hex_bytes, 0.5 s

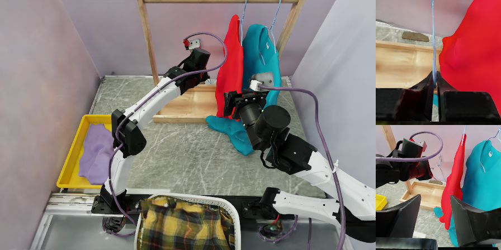R 137 459 426, -20 -7 98, 98 0 20, 60. L 46 603 678, 16 43 89, 96 -29 -3, 3. Camera 884, -2 83 56, 100 2 0

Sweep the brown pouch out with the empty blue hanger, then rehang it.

80080080080080080049585C5FB7B28A5795855FFF
